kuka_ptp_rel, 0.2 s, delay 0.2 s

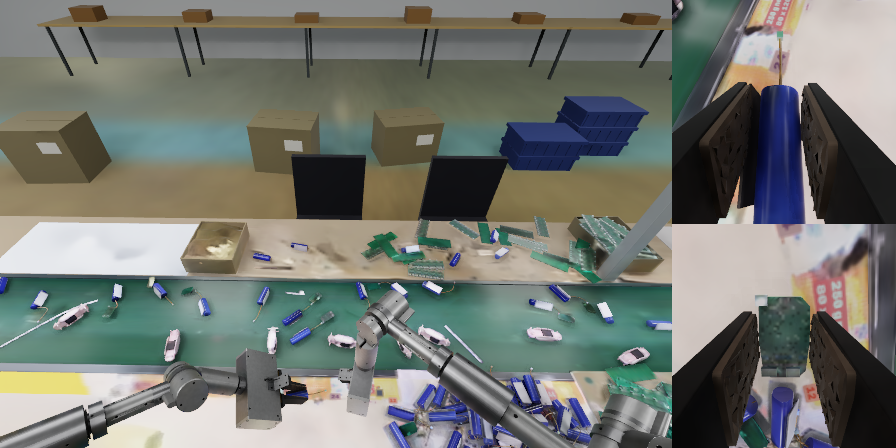R joints 127 -111 -113 -62 16 86 -31, 402 -63 62, 1 0 -100, 97 -24 1, 24. L joints 79 95 -47 -81 -51 32 45, 397 85 73, 16 -70 -69, -97 -22 0, 22. Torso joints 397. Base. Camera 83 0 890, 75 -1 -66, -1 -100 0

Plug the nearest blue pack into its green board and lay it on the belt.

R: PTP_REL {A1 0.77, A2 0.01, A3 -0.83, A4 0.08, A5 0.72, A6 0.13, A7 -2.76}
R: GRIP(23.5)
L: PTP_REL {A1 -0.88, A2 -0.47, A3 0.74, A4 -0.26, A5 -1.16, A6 1.24, A7 1.12}
L: GRIP(0.0)
